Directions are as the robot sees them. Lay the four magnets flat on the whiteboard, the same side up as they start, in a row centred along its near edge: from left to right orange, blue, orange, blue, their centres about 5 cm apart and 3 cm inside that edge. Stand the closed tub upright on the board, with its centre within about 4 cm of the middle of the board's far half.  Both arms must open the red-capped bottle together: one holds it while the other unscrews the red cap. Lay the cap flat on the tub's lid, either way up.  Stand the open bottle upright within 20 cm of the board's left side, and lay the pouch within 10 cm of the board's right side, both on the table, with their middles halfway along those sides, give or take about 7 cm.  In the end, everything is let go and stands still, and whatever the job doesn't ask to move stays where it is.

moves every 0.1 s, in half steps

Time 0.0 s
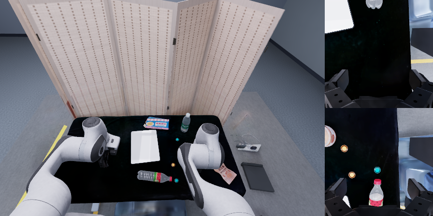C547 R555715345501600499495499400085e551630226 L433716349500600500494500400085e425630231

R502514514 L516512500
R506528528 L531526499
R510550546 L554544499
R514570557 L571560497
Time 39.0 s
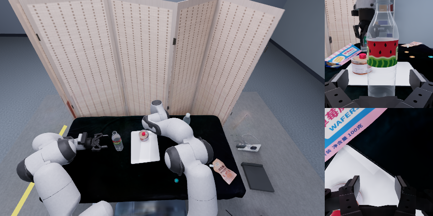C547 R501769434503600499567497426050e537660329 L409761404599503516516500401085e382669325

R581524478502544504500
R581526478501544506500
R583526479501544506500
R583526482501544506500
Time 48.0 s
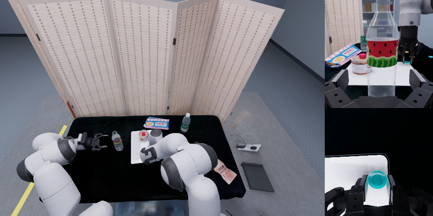C547 R497787385499600498508498400026e531642311 L409761404599503516516500401085e382669325

R489504517
R489504517
R489504517
R490504515
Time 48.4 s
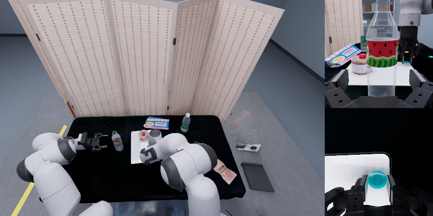C547 R496787386500600499509499400026e531642312 L409761404599503516516500401085e382669325

R493504512
R498504509
hold
hold
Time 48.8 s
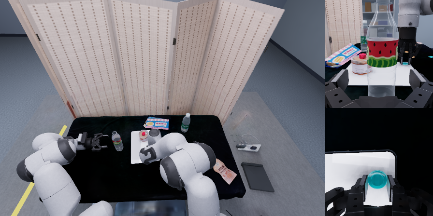C547 R495788388501600499509499400026e530644313 L409761404599503516516500401085e382669325

R502496497
R502496497
R502496497
R502496497
R502496497
R502496497
R502496497
R502496497
R502496497500500500523
R502496497500500500523
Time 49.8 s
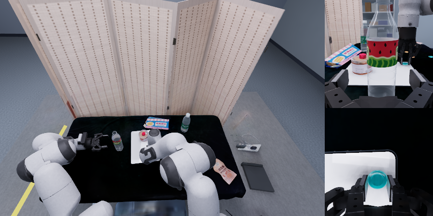C547 R495788388501600499509499400031e530644313 L409761404599503516516500401085e382669325

R502496497500500500523
R502496497500500500515
R502496497
R502496497
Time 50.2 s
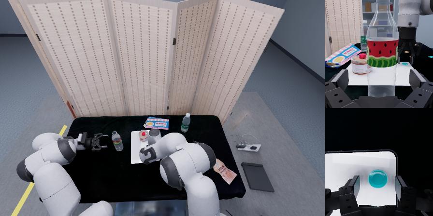C547 R495788388500600500509499400050e530643313 L409761404599503516516500401085e382669325

R504498495
R504500495
R502500497
hold
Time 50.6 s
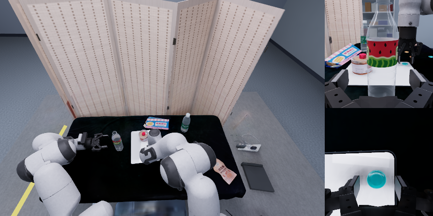C547 R496788387501600499509499400050e531643312 L409761404599503516516500401085e382669325

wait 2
R506480499
R514460498
R542458495
R566462491
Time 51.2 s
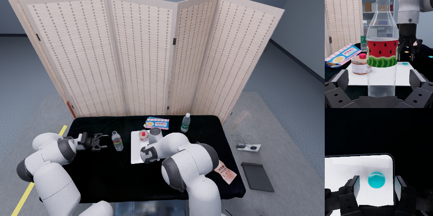C547 R498784388501600499508499400050e532641310 L409761404599503516516500401085e382669325

R587478487
R599492484
R601500485
R597504487
